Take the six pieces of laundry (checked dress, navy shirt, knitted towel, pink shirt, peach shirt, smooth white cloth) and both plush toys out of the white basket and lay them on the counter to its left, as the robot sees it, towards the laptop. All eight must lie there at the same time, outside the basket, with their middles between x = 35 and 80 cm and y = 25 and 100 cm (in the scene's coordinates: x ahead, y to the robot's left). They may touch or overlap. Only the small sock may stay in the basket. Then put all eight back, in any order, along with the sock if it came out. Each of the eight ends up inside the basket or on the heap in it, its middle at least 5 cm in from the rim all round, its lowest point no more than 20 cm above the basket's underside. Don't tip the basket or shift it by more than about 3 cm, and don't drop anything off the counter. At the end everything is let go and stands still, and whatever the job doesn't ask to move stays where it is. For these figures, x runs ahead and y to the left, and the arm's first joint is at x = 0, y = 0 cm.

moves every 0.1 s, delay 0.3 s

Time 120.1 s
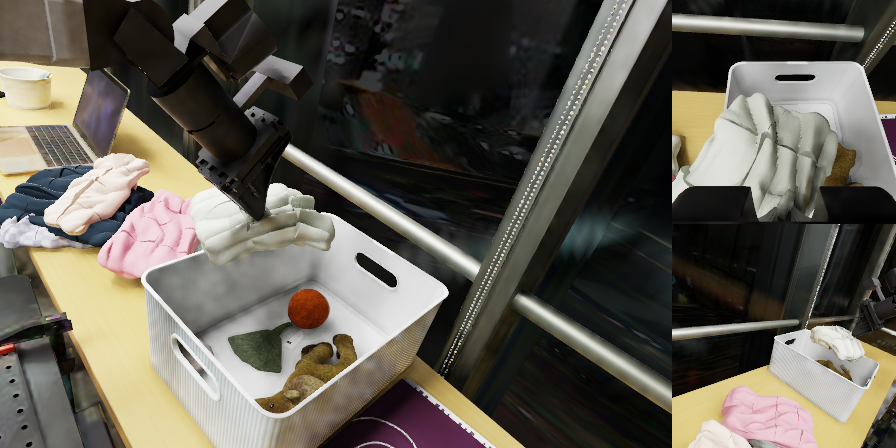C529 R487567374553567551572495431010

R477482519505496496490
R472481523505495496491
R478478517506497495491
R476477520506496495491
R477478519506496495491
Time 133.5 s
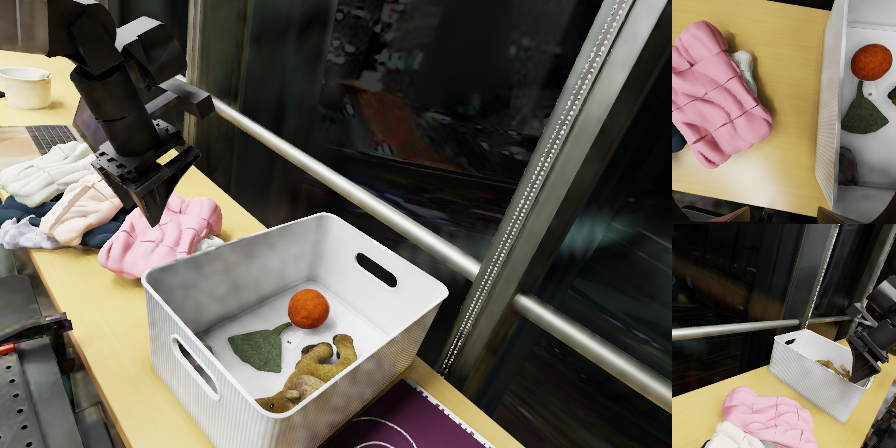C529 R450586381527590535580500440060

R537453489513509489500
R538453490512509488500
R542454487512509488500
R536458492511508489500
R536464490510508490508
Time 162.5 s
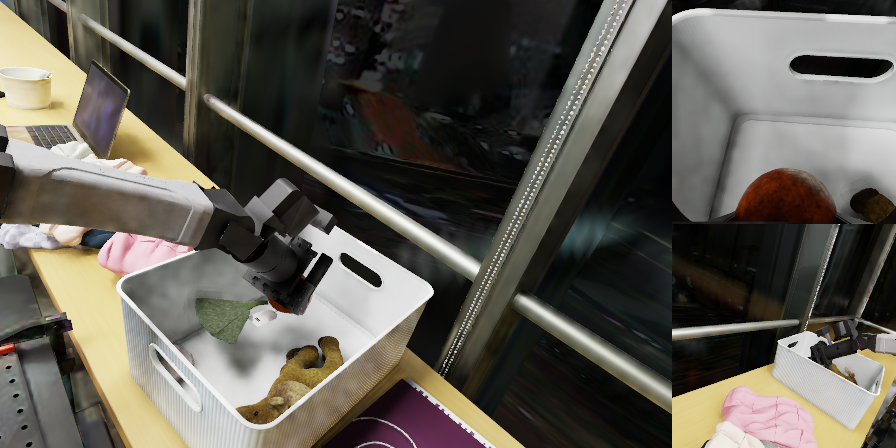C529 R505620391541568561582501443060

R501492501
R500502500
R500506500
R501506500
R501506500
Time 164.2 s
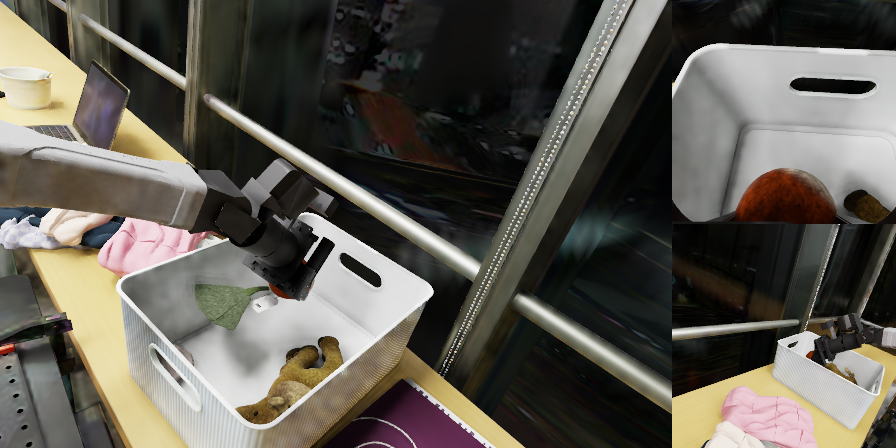C529 R504613390542566562581502442060

R475432491501506497490
R462449499499504500490
R446461505496503503490
R441473513495500503490
R444479518495498502490
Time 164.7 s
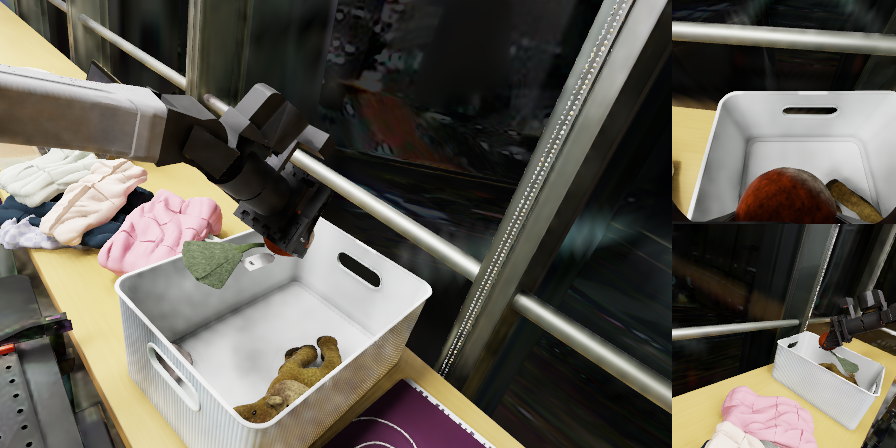C529 R499585386549561562577502437060

R452484517496498501490
R469491506496501500490
R471493506496501500490
R470492507496500499490
R464490513497498499490
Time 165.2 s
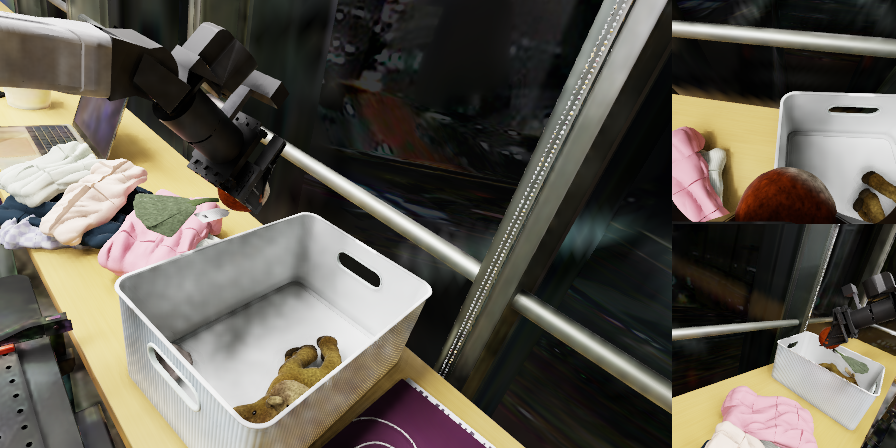C529 R478579396542565563582503442060

R469488511498498498490
R465487514498498498490
R466488514498498498490
R464488516498498498490
R474487510499499497490
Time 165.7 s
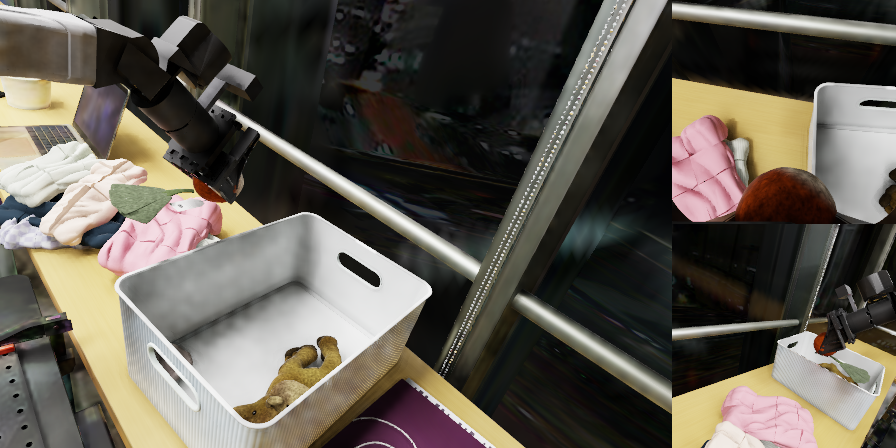C529 R467581403538568563584503446060

R473488514500498497490
R473490518500498496490
R470493523500497496490
R478493517500499496490
R478498522501498497490
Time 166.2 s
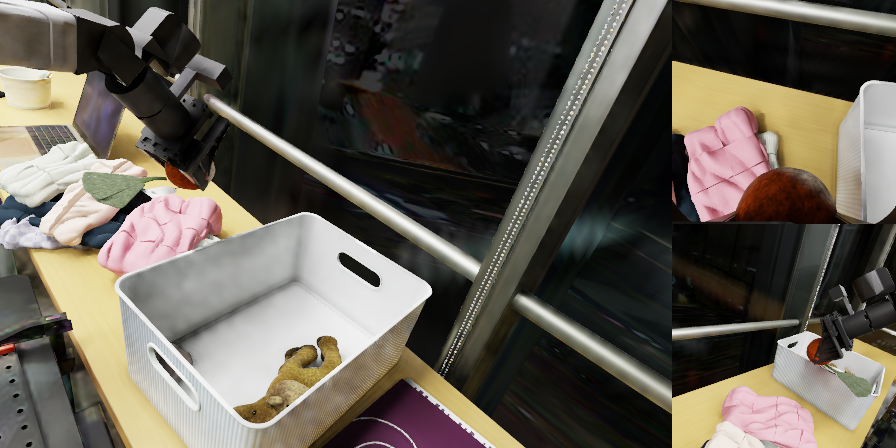C529 R456582410533570563587503451060

R479507524500498497490
R477513529500497497490
R486515523499499497490
R484521527500498497490
R484521530501497496490
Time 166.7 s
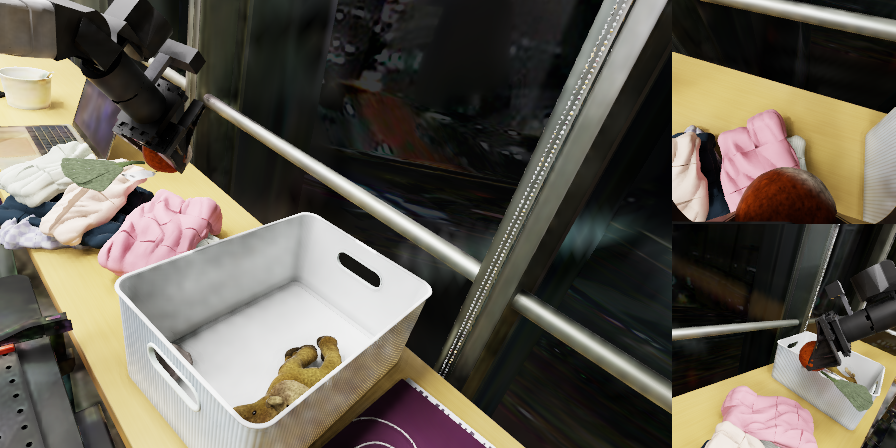C529 R444581418529569566590503457060

R484521536503497495490
R490514532504498495490
R489514534505497495490
R489514536506497495490
R486517542507496494490
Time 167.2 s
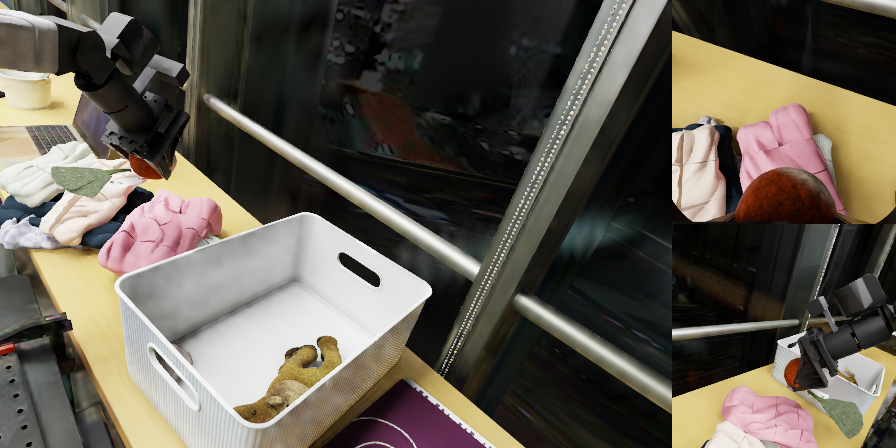C529 R435591426524572565593503463060

R490514534506498495490
R490522529504498496490
R493524525502499496490
R497525524502499496490
R498523521502500496490
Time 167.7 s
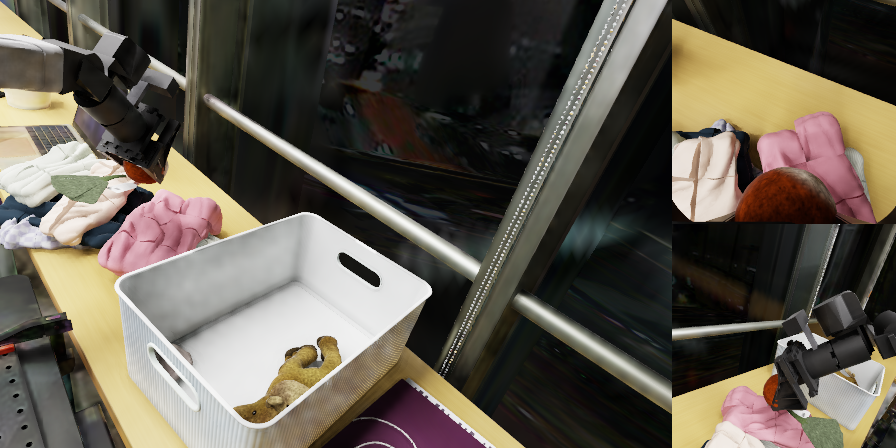C529 R429599435520571568595503469060

R500521515501500497490
R501517513502500497490
R501512513502500496490
R501511512502501496490
R501511512502501496490
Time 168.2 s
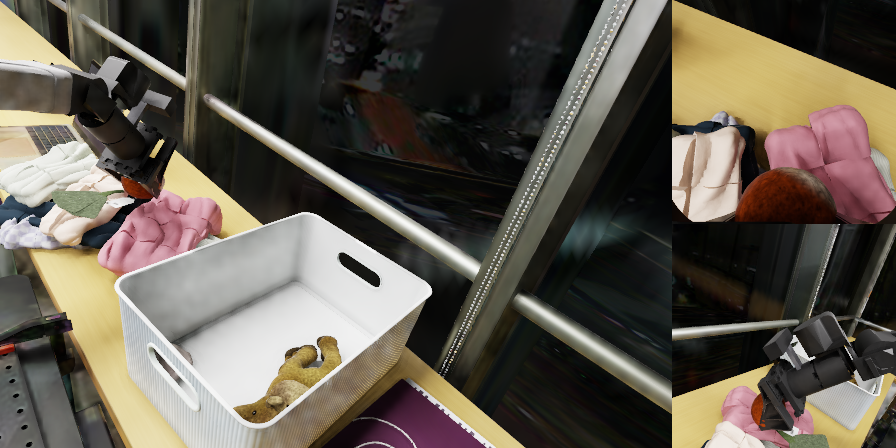C529 R428608438518573566595503470060

R501511512502500496490
R501511512502501496490
R501511511502501496490
R501509511502500496490
R501506511503500496490
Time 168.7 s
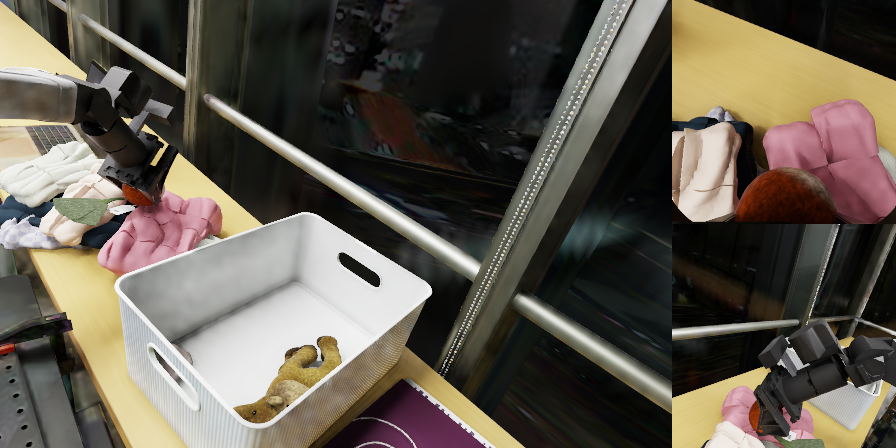C529 R428612438518574564595503470060

R501504511503501496490
R501503511503501496490
R501503511503500496490
R501503511503500496490
R501503509503500496490
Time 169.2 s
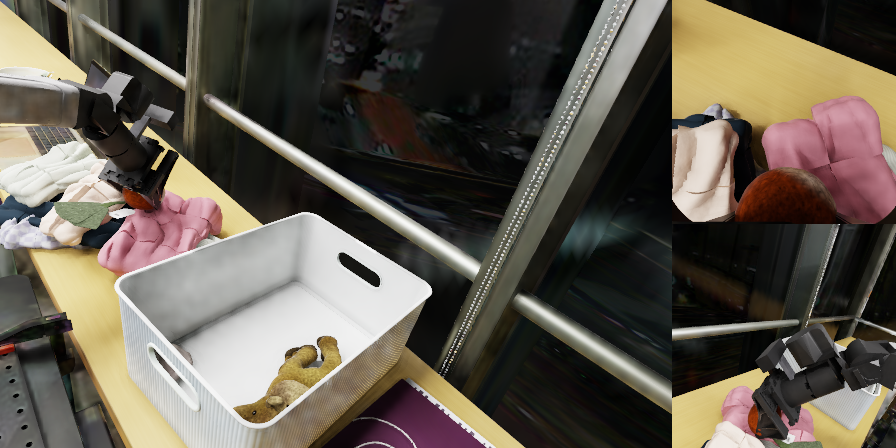C529 R428614438518575564595503470060

R501501507502500497490
R501499504
hold
hold
hold
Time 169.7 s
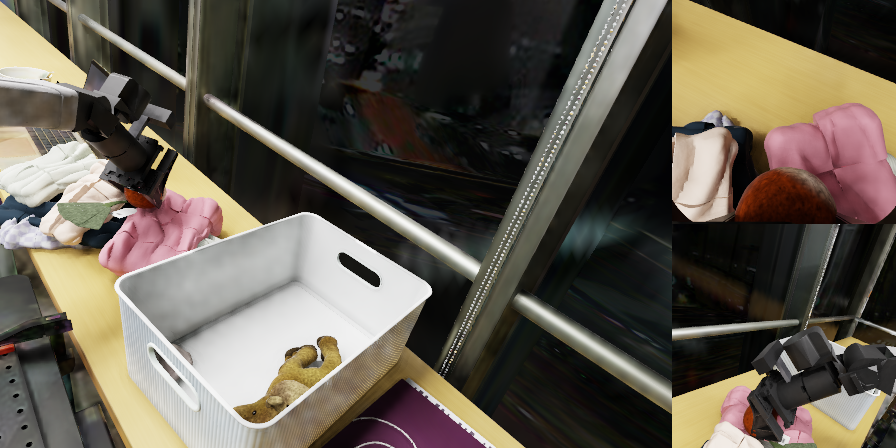C529 R427614441520572566595501470060

R501500499500500500514
R500500499500500500514
R500500499499500500514
hold
R500501498
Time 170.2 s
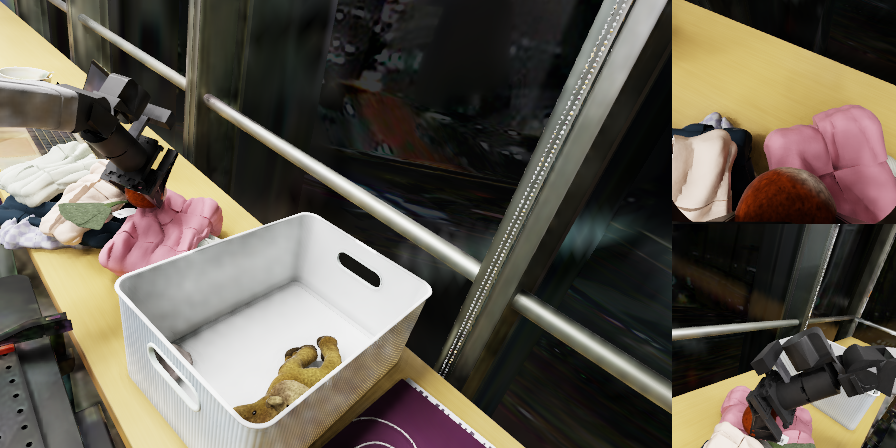C529 R428614441521572566595500469074

R499503497
R496494488
R494485480
R494471469
R498448465500501500500
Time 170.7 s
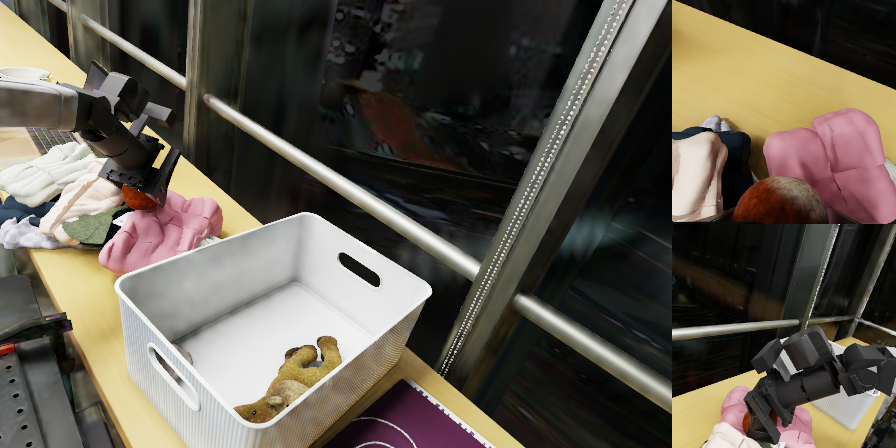C529 R428614442521571567595500469074

R507425464502504500500
R515417461502506501500
R516437467501505501500
R523448456498508503500
R527454447495510504500
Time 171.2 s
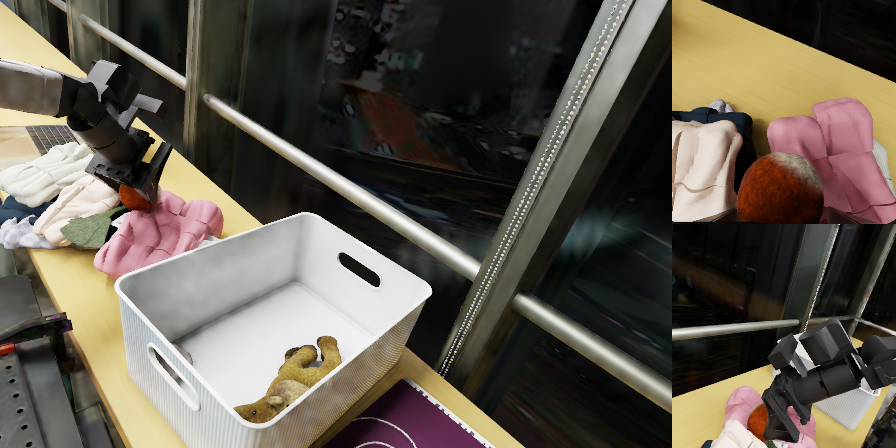C529 R427603433522573565595499469074

R526460442494511504500
R526460443496511504500
R524462446497511503500
R513473456497509503500
R511484455496509504500
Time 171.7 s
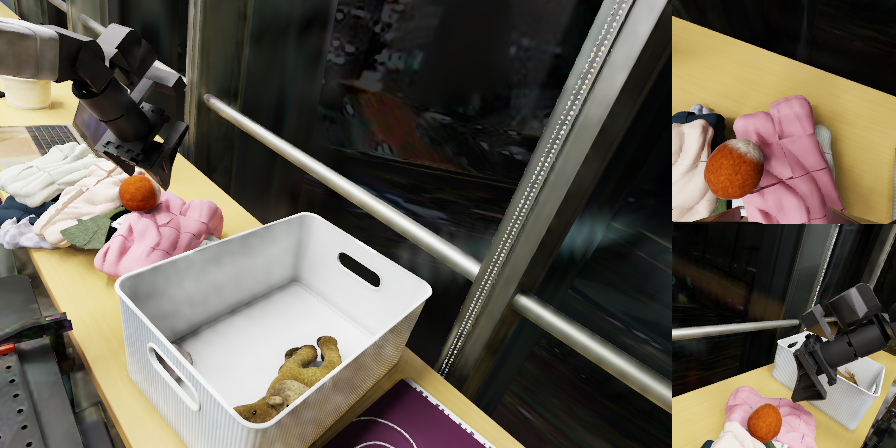C529 R439590419528575560591499459074

R512490451495510505500
R516491446494512505500
R515486453496511504500
R516481453497511504500
R515480453498511504500
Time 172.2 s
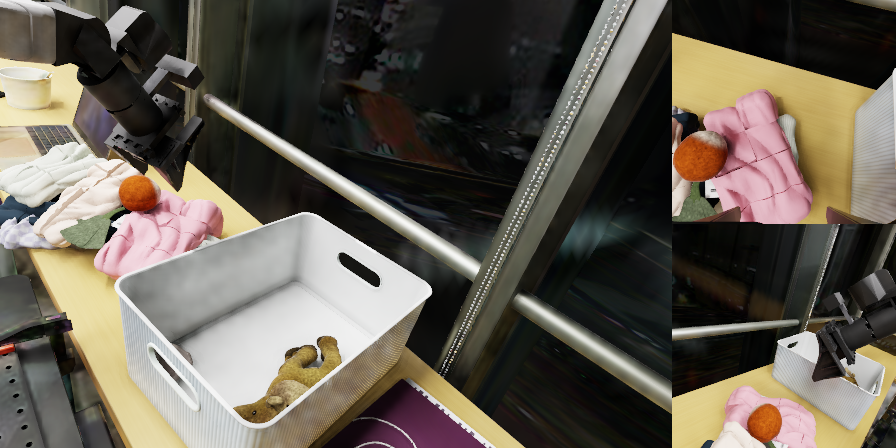C529 R448586407532577555587499451074

R515481448497512504500
R511484454497510504500
R511485454497511504500
R511485453497511505500
R513485449497512505500
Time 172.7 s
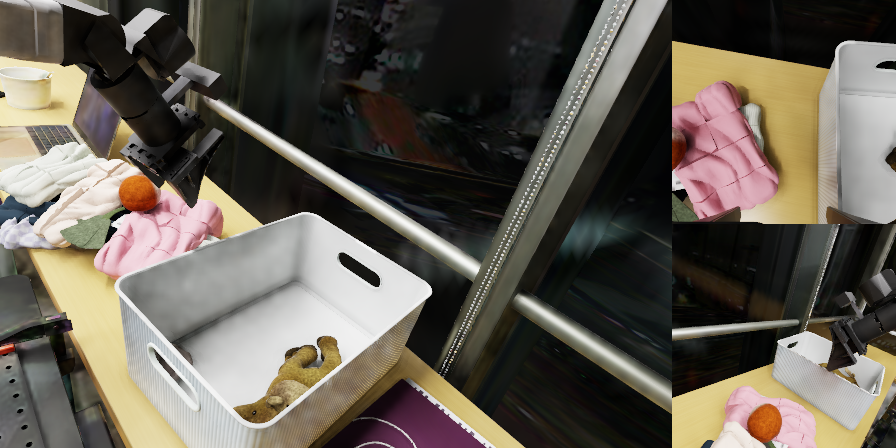C529 R458583394537579549580499441074

R509484454497510505500
R510481454498510504500
R509479455498510504500
R512476453499511504500
R509474460500509502500
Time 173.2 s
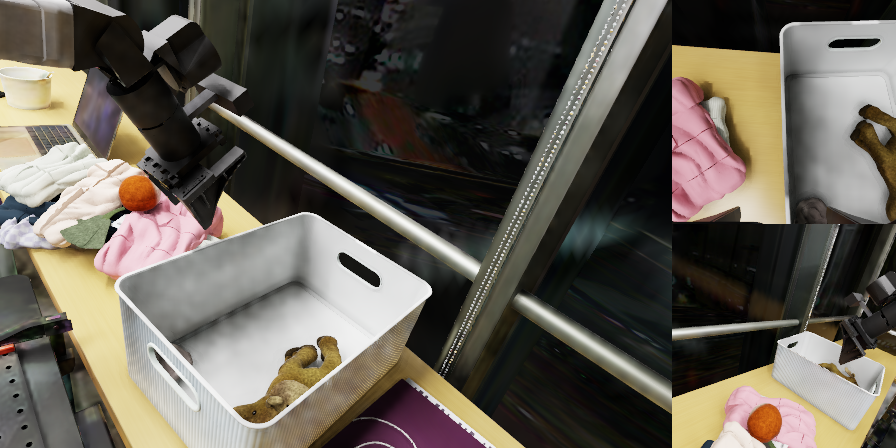C529 R467583381539582541573499432074

R510473461501509502500
R507475464500508502500
R506474466501508502500
R506476469501507502500
R502482472500506503500
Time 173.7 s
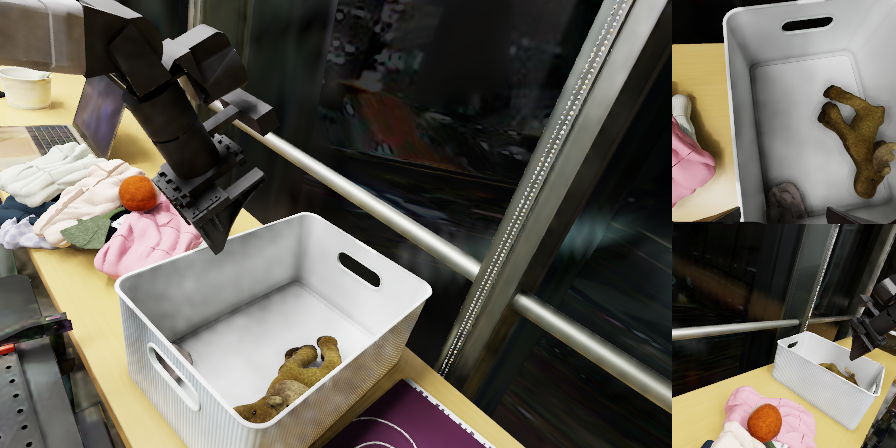C529 R475581369541585534565499424074

R499485476500505503500
R497489480499504504500
R496492482499503504500
R497492483499503504500
R498497483499503504500
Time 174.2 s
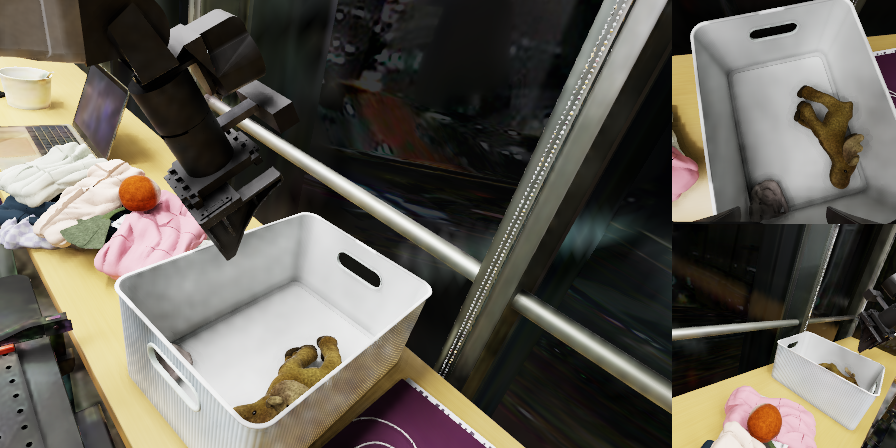C529 R480577361544584532560499420074

R498500483499503505500
R498502483498503505500
R497502486498502505500
R495502490499501505500
R493503492499501505500
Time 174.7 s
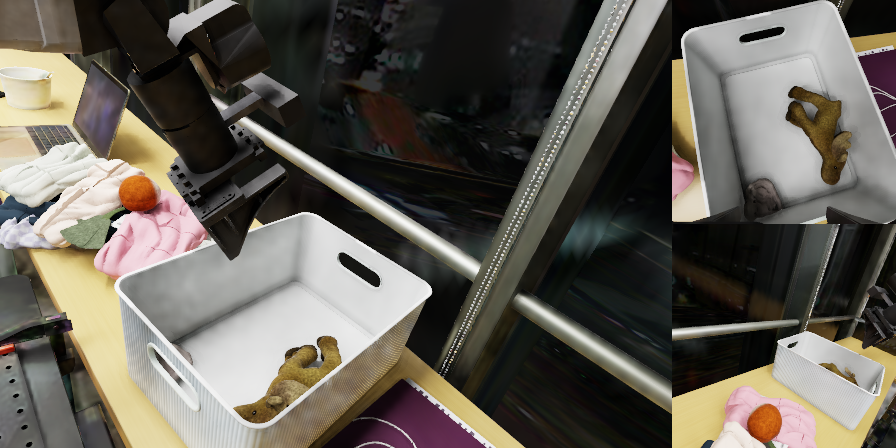C529 R482574358545584530557499418074

R493504492499501505500
R493504492499501504500
R493503492499501504500
R494503493499501504500
R494503494499500504500
